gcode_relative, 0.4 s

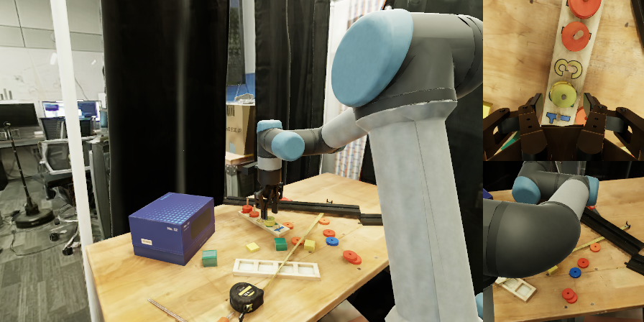R 584 -147 57, 0 0 -100, 10 -100 0, 51. Camera 52 474 444, 71 -66 -25, -69 -73 -3

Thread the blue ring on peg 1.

G91 G1 X-12.3 Y-6.2 Z0.2 A0.0 B0.1 C-1.2 S51.3
